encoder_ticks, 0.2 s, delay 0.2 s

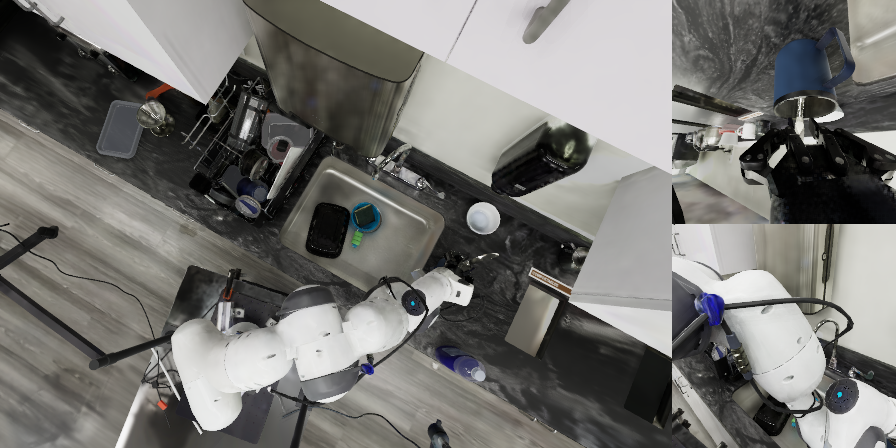R joints -48 48 -13 -104 -32 205 28, 482 -626 258, 51 -56 -65, 74 67 0, 34. Camera 304 -224 1346, 16 5 -99, 31 -95 0
1499,2596,1901,866,1688,4384,2372,34

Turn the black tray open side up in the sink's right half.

1526,2494,1872,736,1684,4407,2364,34
